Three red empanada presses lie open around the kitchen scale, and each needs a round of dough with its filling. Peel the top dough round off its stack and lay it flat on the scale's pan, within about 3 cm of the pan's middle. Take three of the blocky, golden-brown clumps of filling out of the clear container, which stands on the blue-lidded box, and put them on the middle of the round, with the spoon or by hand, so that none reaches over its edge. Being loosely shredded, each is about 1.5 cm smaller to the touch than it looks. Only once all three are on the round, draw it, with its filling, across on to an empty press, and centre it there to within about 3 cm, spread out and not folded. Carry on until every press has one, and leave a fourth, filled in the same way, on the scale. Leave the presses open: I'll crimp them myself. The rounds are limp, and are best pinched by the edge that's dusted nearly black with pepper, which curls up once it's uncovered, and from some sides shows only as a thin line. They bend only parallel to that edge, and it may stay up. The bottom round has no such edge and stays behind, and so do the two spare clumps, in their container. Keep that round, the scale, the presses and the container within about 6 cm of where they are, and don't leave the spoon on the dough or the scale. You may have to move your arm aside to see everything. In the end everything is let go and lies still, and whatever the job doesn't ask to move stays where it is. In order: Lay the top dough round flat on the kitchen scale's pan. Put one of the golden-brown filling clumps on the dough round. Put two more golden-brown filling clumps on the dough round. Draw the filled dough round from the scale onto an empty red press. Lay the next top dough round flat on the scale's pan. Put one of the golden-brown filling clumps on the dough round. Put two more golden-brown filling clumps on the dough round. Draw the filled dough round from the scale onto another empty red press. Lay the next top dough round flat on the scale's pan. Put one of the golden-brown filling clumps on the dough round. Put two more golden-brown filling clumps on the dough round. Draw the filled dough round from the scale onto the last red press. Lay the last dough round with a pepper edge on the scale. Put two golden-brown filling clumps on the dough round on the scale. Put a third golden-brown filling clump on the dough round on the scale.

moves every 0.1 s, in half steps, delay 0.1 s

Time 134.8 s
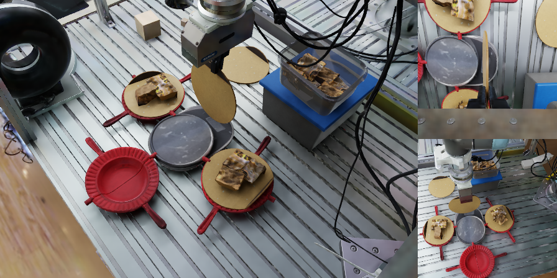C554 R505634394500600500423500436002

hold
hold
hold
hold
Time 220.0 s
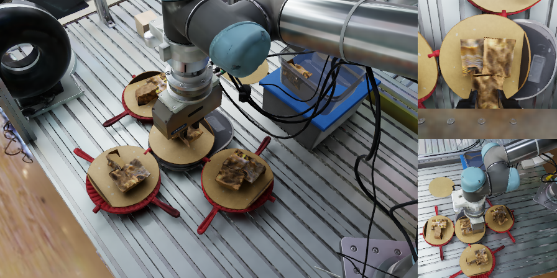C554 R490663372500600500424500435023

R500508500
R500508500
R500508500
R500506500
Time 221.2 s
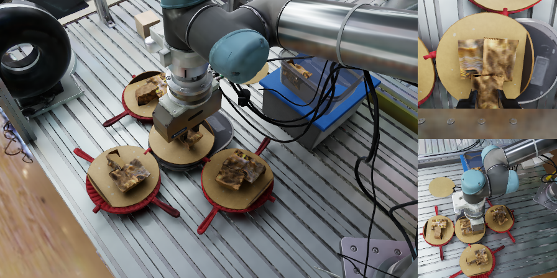C554 R490666372500600500424500435023

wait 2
R500502500500500500515
R500500500500500500515
R500500500500500500512
hold
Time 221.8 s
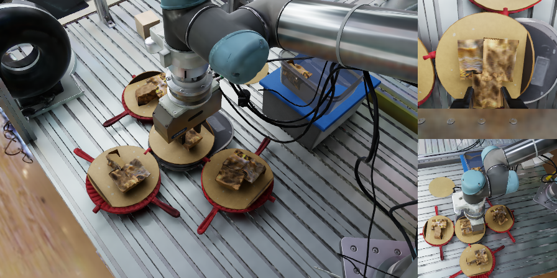C554 R490666372500600500424500435036

hold
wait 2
R500468500
R500438500
R500404500
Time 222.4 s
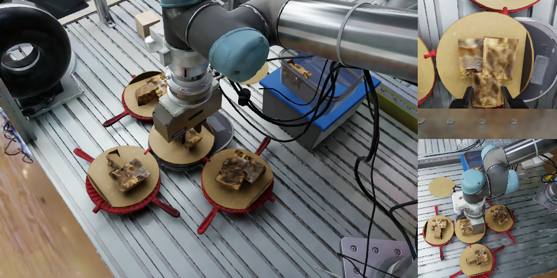C554 R491664372501600500424500435037

R500396500
R499390502500500500540
R499392502500500500540
R499390502500500500540
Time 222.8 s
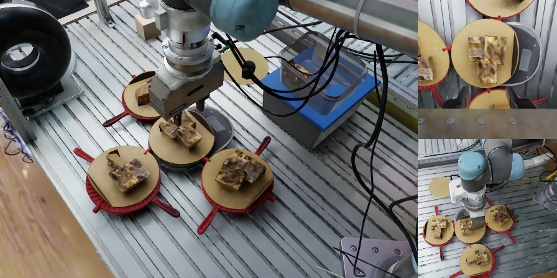C554 R491645372501600500424500436061

R500390500501500502537
R499430502501500502524
R500470500500500500509
hold
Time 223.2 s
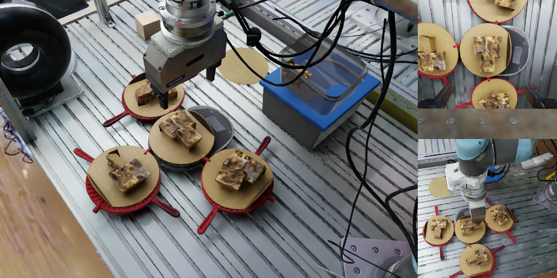C554 R491629372500600500424500435106

hold
hold
hold
hold
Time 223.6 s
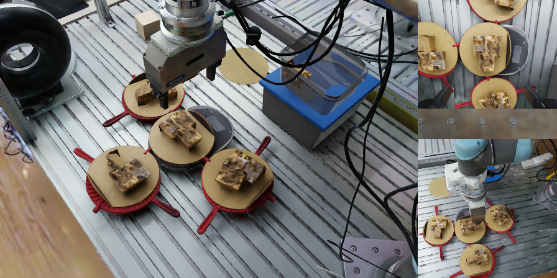C554 R491629372501600500424500435106

hold
hold
hold
hold
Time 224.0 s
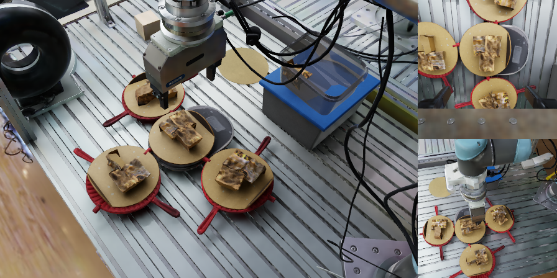C554 R491629372501600500424500435106

hold
hold
hold
hold
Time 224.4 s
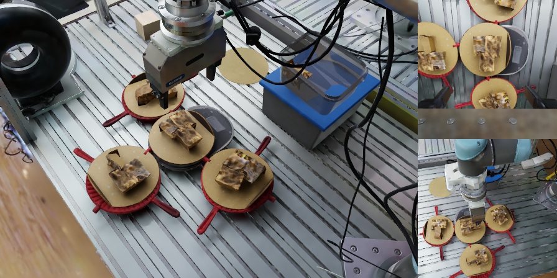C554 R491629372501600500424500435106

hold
hold
hold
hold
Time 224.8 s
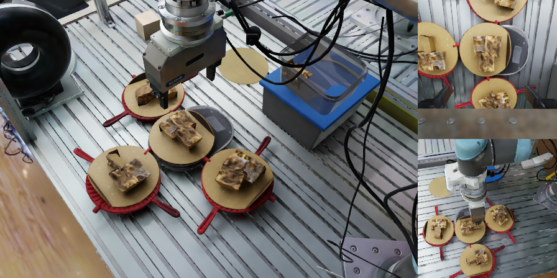C554 R491629372501600500424500435106

done
